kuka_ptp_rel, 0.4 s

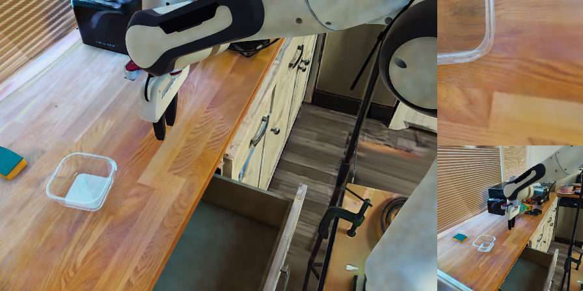R joints -33 2 12 -122 12 123 13, 517 -161 300, 2 19 -98, 8 -98 -18, 53. Camera 207 363 928, 22 -62 -75, -94 -34 0

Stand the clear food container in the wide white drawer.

PTP_REL {A1 2.85, A2 5.55, A3 0.89, A4 7.32, A5 -0.53, A6 -1.82, A7 3.61}
GRIP(52.1)
